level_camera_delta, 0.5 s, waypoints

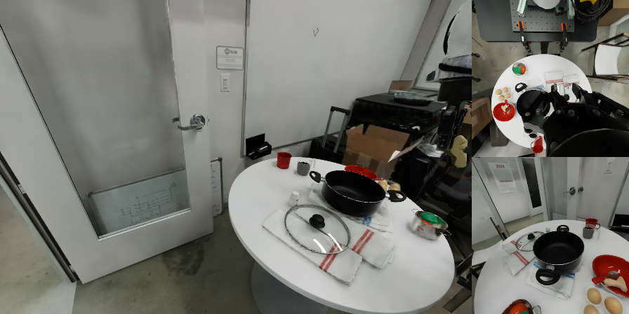R 557 195 457, 3 97 -24, -84 -11 -54, 40. Camera 605, 1 47 88, 100 -3 0

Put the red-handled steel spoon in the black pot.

R581638683499520492499
